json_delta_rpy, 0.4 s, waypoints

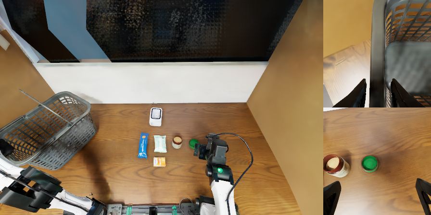R 269 -296 204, 74 -12 -67, -16 -99 0, 97. L 209 663 292, 30 49 -82, 84 -54 -1, 31. Camera -49 -47 916, 64 -1 -77, -2 -100 0

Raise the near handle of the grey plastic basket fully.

{"right": {"position": {"x": 0.1, "y": -0.3, "z": 0.4}, "rotation": {"roll": -0.1, "pitch": -0.3, "yaw": -0.3}, "grip": 1.00}, "left": {"position": {"x": 0.5, "y": -0.1, "z": -1.3}, "rotation": {"roll": -0.9, "pitch": 0.0, "yaw": 0.1}, "grip": 0.31}}
